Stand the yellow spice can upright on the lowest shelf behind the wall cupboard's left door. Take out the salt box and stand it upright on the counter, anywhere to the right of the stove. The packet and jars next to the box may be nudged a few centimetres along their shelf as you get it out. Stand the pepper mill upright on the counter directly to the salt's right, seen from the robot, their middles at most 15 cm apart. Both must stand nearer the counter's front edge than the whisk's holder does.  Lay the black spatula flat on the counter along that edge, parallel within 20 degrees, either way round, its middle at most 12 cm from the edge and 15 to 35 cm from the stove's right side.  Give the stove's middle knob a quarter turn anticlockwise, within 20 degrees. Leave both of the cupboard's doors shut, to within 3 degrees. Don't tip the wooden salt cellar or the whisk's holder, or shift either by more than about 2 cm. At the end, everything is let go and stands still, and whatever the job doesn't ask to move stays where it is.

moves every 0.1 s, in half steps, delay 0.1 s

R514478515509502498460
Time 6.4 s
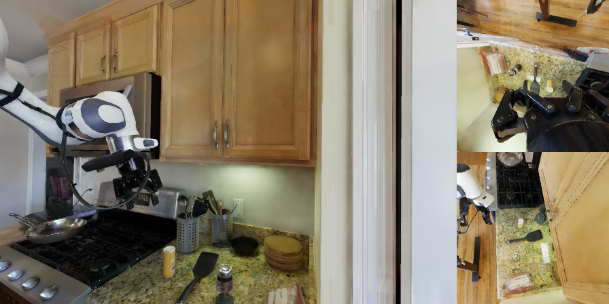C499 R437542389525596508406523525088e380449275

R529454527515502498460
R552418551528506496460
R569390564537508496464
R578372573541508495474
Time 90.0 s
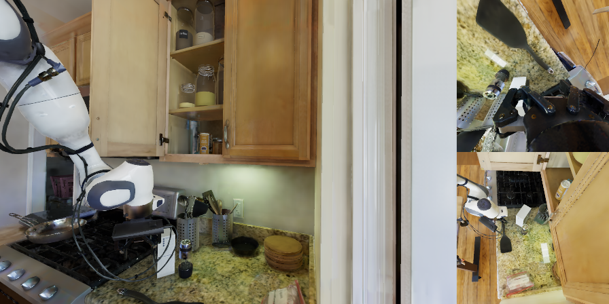C499 R420591409491597523407500464077e393452315

R321506443488532497472
R321508462492534498482
R329508487498534501492
R336508506501536502500
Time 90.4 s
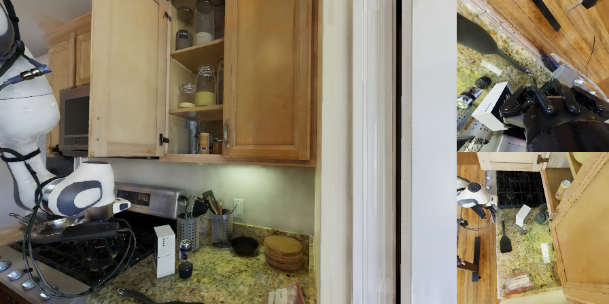C499 R393593404497598517403501477048e389451310

R342512520504536501500
R345518531504536501500
R346520540504536499500
R347522545504538499500
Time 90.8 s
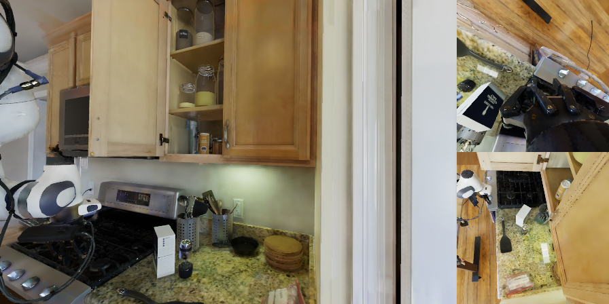C499 R367595407498598520400500492048e383452314

R348524549505536497500
R351526552507536498500e433540557
R355528553507536496500e425546555
R359528552508536494500
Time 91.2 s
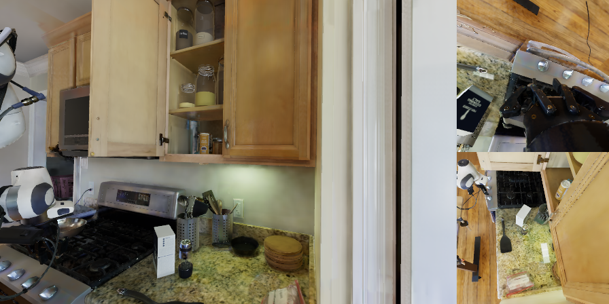C499 R341598414500597524400498507048e373457322

R359530552511534493500
R357530554514532489500
R356532556516530488500
R360532559519530485500
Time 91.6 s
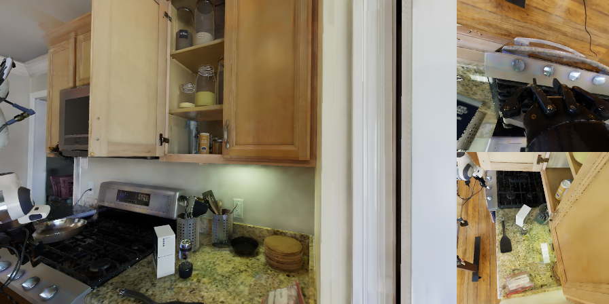C499 R317603420503596528402497520048e360466328

R361530561523528486500
R362530566525528485500
R382522561523526484500
R401516560523522486500
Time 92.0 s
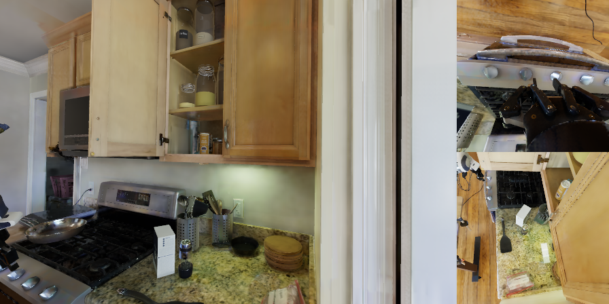C499 R293610425509593535405498531048e344478330

R432504555520518487500
R454496549518516489500
R482486539514514489500
R500478529511510491500
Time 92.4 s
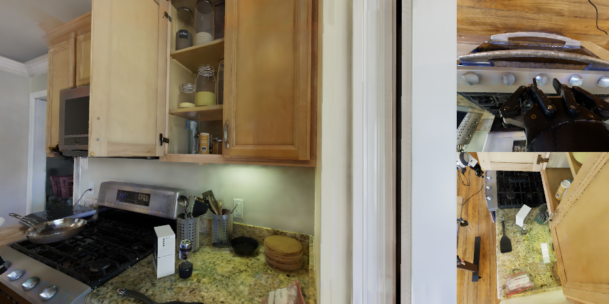C499 R280615429514591540407498536048e334489331

R510472522509508492500
R516468515507508492500
R517468511506508493500
R518468510506508493500
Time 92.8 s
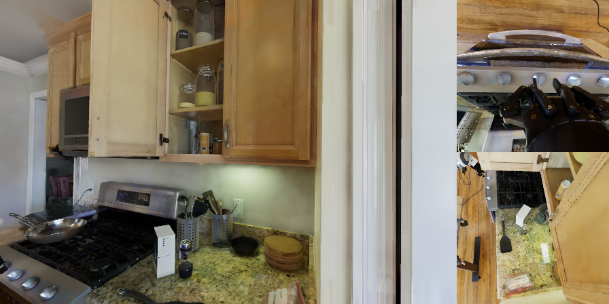C499 R278616431515590541407499537048e333492331

R515472506506506493500
R511480499504504495500
R507486496
R504492495
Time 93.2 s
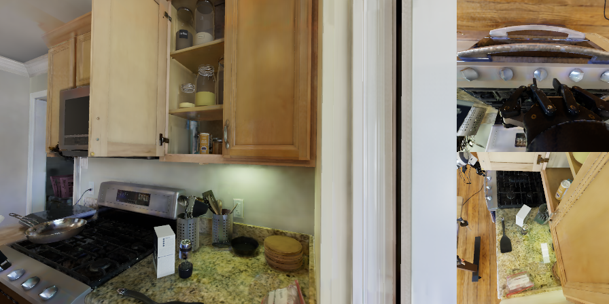C499 R280613433519588543408500540048e332492330

R506496495
R506500495
R506502495
R504502495
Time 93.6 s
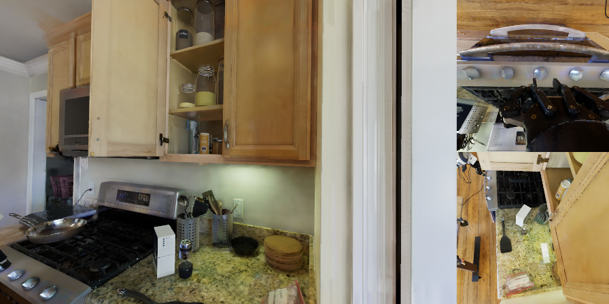C499 R280612433520588543408500540048e332491330

R501502496
hold
hold
hold
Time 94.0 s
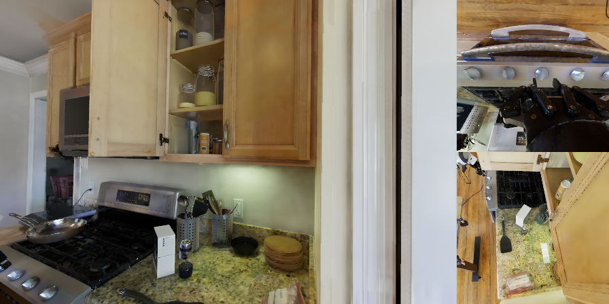C499 R281612433520588543409501540048e332491330

hold
R501520511
R505534518
R507546527
R505542526
R501544532
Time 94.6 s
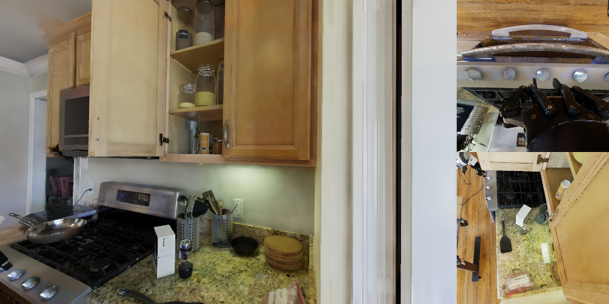C499 R282614433520588542409502541048e332492330

R497540532
R492536533
R490534533
R489530530
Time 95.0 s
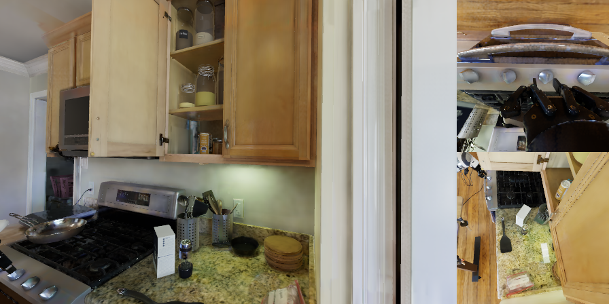C499 R284618434521588542409502541048e332494332

R489530530
R489530530
R489532530
R490530528
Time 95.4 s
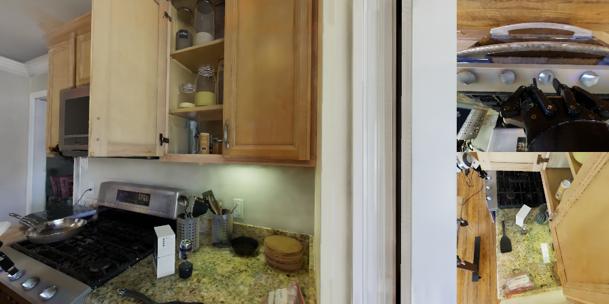C499 R284620436521588543409502541048e332496333

R488526526
R487522523
R486518521
R486516519
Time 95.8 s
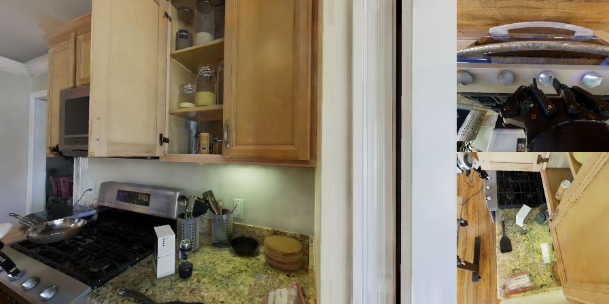C499 R285622437521588543409502541048e331498334

R486516519499498504460
R489516517499498504460
R489516516499498504460
R492512512499498502464
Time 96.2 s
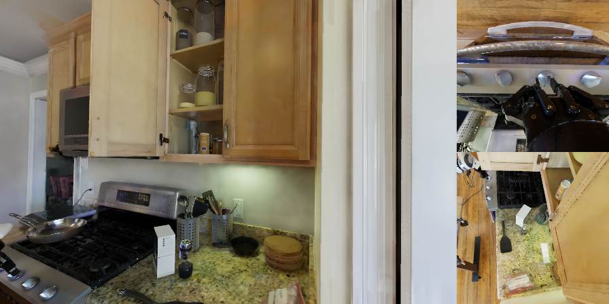C499 R283622438519588543409500541031e331499335

R501510504498500499474
R508512502498500499481
R508512502498500499481
R506512502498500499481
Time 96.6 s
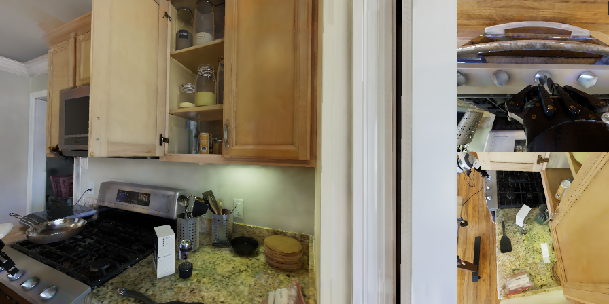C499 R282622439518588543408500540019e332500335

R506512502
R506512502
R508512502
R508512502
R506512502497492495490
R506512502497482491490
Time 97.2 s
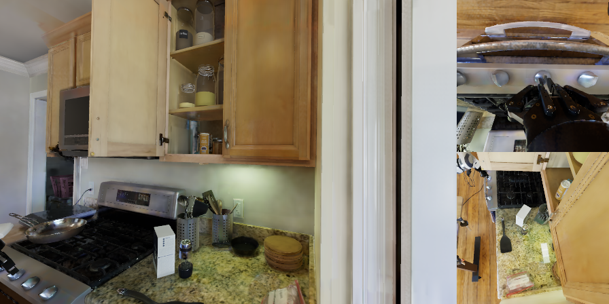C499 R282622439518588543408500539019e332500335

R506512502491462481490
R506512502488444471490
R506512502485432464490
R505512504484426462490
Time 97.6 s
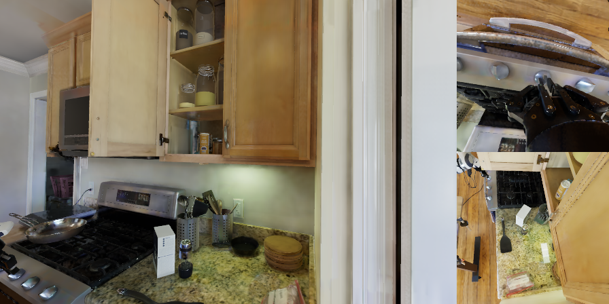C499 R282622439519588543403510521019e332499336

R505512504484422462490
R505512504484422462490
R505512504484422462490
R503512505484420462490
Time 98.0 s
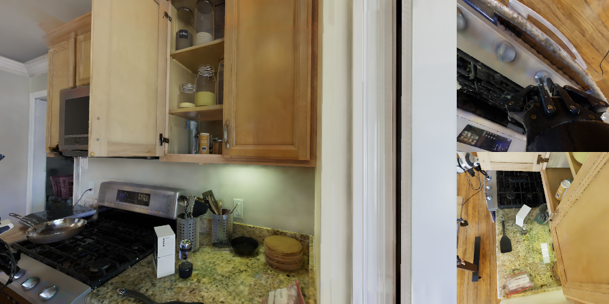C499 R283622438519589542406529482018e335499339

R503512505484420462490
R503512505484420462490
R501512504486420463490
R501514504486420463490
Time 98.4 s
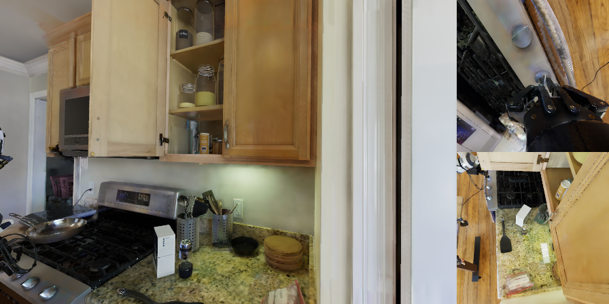C499 R283622438519589541428541445018e338498341

R499514504487428465490
R499514504490438470490
R499514504494458479490
R499514502497476489490
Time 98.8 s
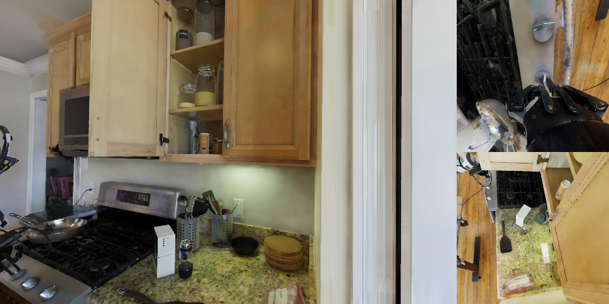C499 R283622439519589542458546422017e340498343

R499514502500488494490
R499516502501492496490
R499516502502494499490
R498516501
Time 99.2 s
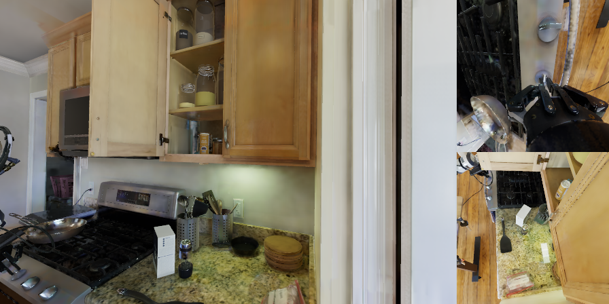C499 R283622439519589541465546418017e340498343

R498516501
R499516502
R500506500502496499527
R500496500502496499527
R501496498502496499527
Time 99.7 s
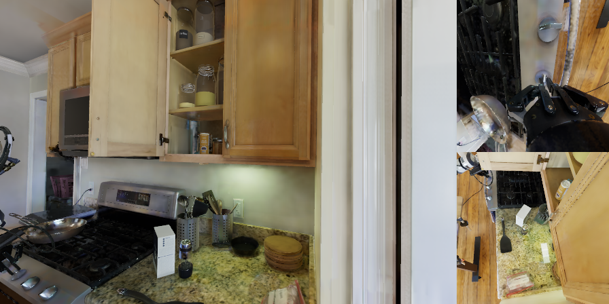C499 R283622439519589541465546418021e340498343

R497490497502496499518
R490462485502498499509
R484436470
R509412455507510506460
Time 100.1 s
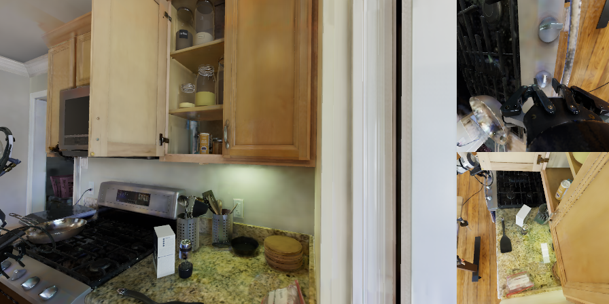C499 R283622439519589541465545418044e340497343

R542394442509524513460
R589394430512542522460
R621400423514554531469
R640410420516562536479
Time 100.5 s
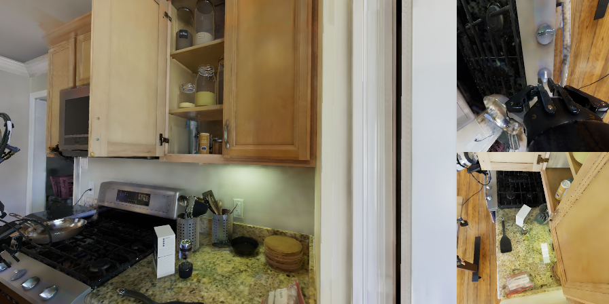C499 R285611436516589543452545425016e344488339

R648416415516566538489
R646420410515566540500
R640422406515566542500
R635422404515566542500
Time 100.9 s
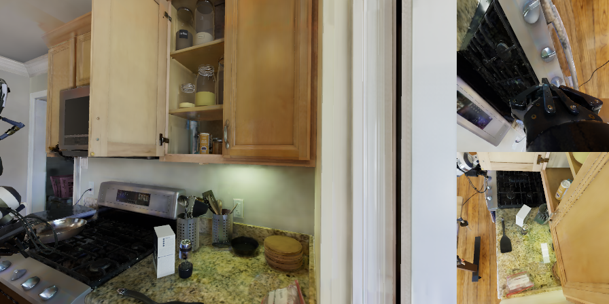C499 R304601432513588546423538448000e352473332

R633422404514568544500
R630414405514568544500
R629408409514566546500
R621388417516562544500
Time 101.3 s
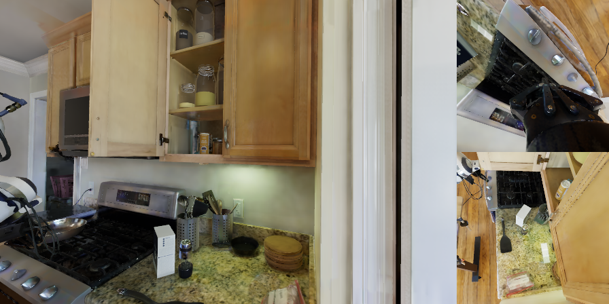C499 R321593427511586549407526476000e360463324

R613370423517556542500
R586350436518544537500
R568336447519534528500
R543330461518524518500
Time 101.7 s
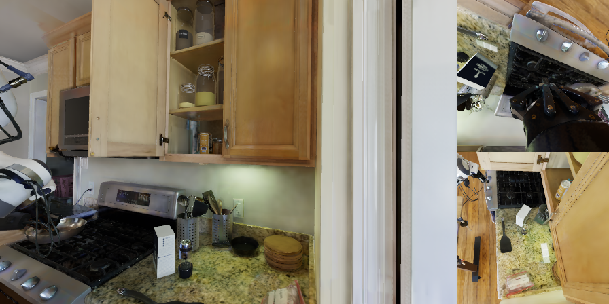C499 R339573424509583556400507507000e378452310

R527330472516514509500
R516334480515508505500
R508338486514504502500
R507340492513504500500e561498422
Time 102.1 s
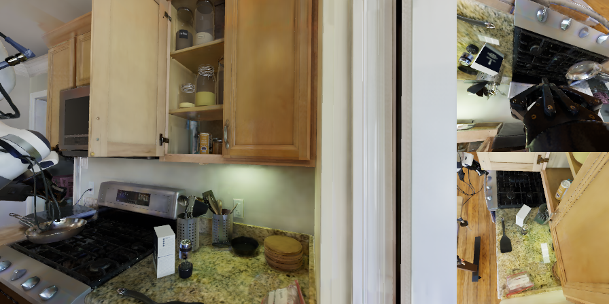C499 R344546425510576564401501514000e393448296

R509340498513504500500e547502433
R517340499511510497500
R527342502511514497500
R536344498510522495500
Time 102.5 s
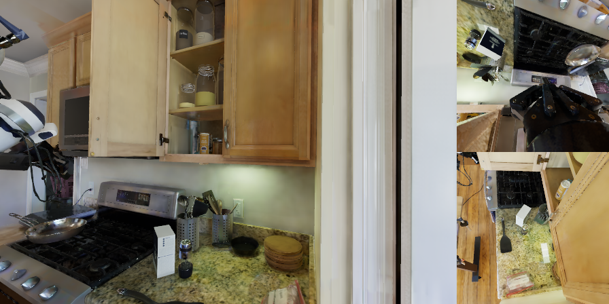C499 R344523428511571569401500516000e399448288

R543344494510530495500
R553348491509538497500
R558348488507546496500
R569354485507554498500
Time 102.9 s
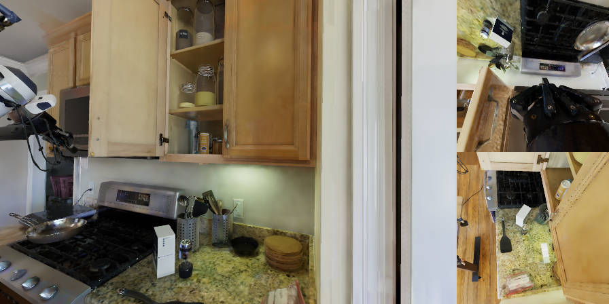C499 R351495430525565572405502531000e400448284

R574356482509562498500
R575360485509566498500e442494527
R574364489509570498500e430496546
R562386493506562500500
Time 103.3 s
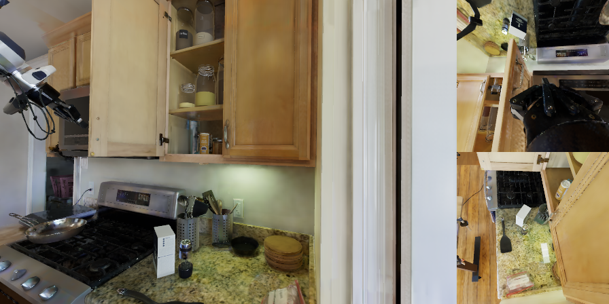C499 R363470427547560565418502557000e397447284

R552404499506556500500
R537432501504544501500
R529448500504534501500
R519468499504524501500
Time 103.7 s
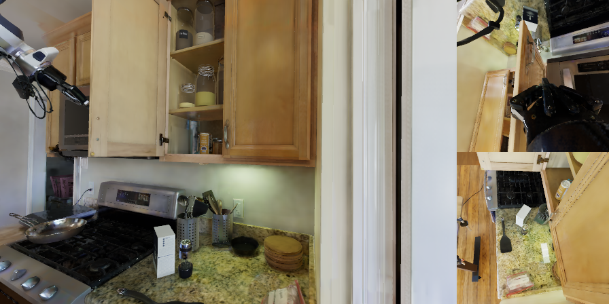C499 R371456426562558553434502575000e389447290

R511482497504516501500
R508490494504512501500
R507494492504508501500
R507496490504508501500
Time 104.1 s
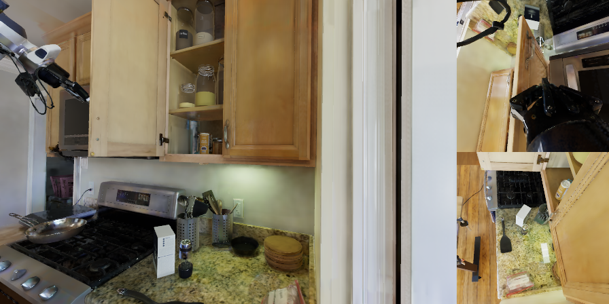C499 R372453427564558550438501578000e386448294

R508498488502508501500
R505498489502506501500
R504498493
R503498497
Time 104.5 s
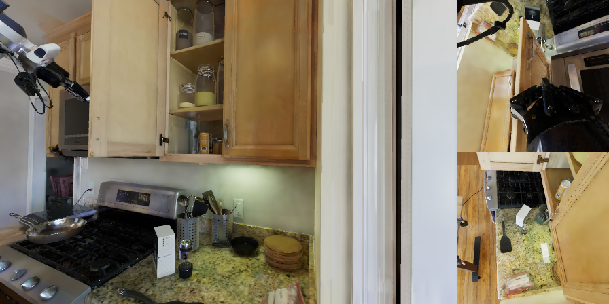C499 R372453426565558549440500580000e386448294

hold
hold
R519498487501498498500
R536500477501494498500
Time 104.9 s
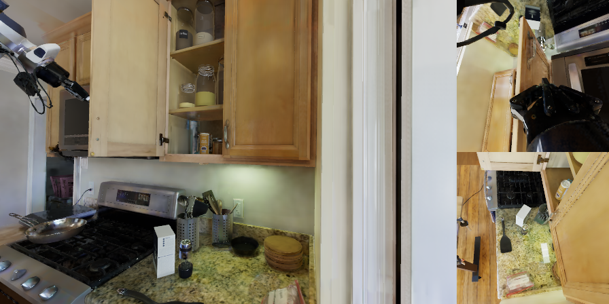C499 R373453426566558549441500580000e386448294

R549502469500492500500
R556506465500490500500
R558506467500488500500
R554510472498486499500
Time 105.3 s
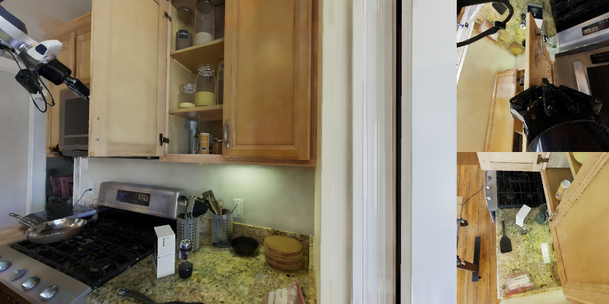C499 R378451422566557549441499581000e390447290

R565512471499486498500
R571512471499484498500
R584514471499482498500
R592514471498480499500
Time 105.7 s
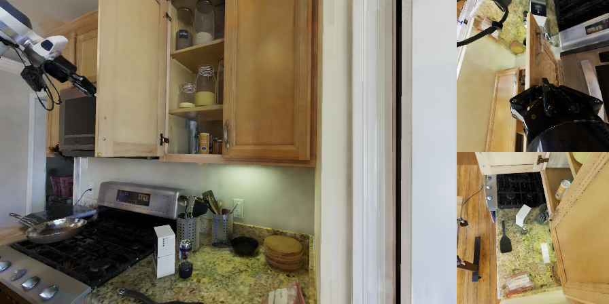C499 R387451418565557550439499579000e396447283

R590514470498480499500
R593516475498480499500
R592516479498480499500e547522424
R592518484499480498500e542522429
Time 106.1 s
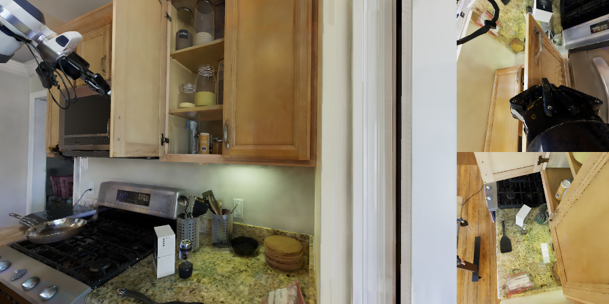C499 R401450415562558553435499576000e403449274

R570518487499482498500
R571518492498482499500
R573516499500482500500
R585516502500482500500
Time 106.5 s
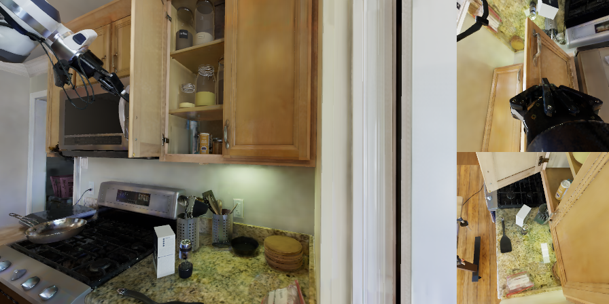C499 R413451413560558556432500573000e407451267

R570516504501484498500
R571516508499482498500
R573514513499482498500
R582514518498480499500
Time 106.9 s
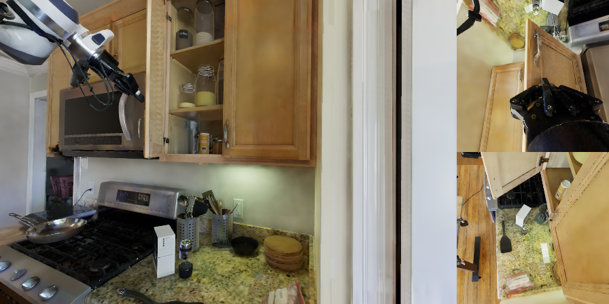C499 R424451413558557558429499571000e411453264

R566512515500484500500
R567512520500484500500e515508492
R567510528501482498500e513504500
R577512535501482498500
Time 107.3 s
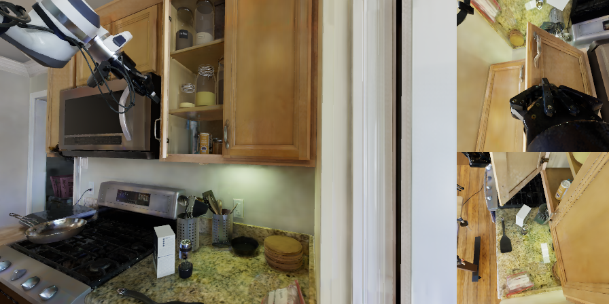C499 R436451415555558560426499568000e414454263

R562512531500484500500
R564510538498484499500
R564504546498484501500
R570502558499484502500
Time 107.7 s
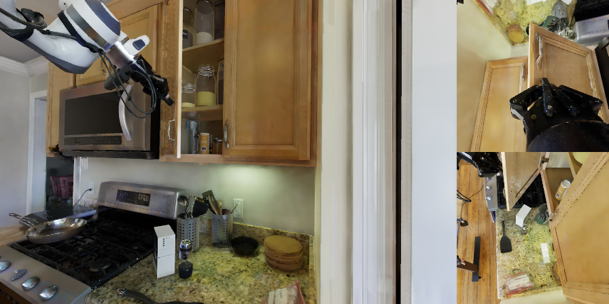C499 R449452418553557564423500563000e416455263

R553502553499484502500
R551502561499484502500
R551500567499484502500
R559500576499482502500
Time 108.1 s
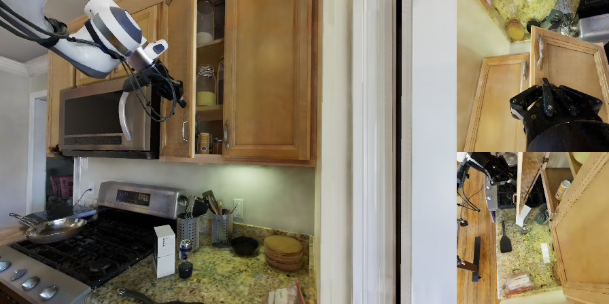C499 R459453423550557566420501560000e418454268

R546498564499486502500
R547498568499486502500e495488567
R549494575500486500500e490488576
R542494569502488501500
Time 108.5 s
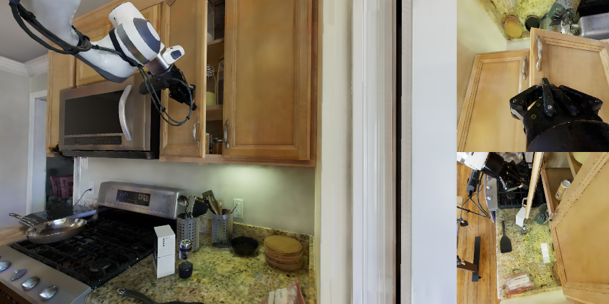C499 R468453430545558568417500556000e419453275

R547494574502488499500
R544492576502488499500
R534492562501490498500
R531490557501490496500
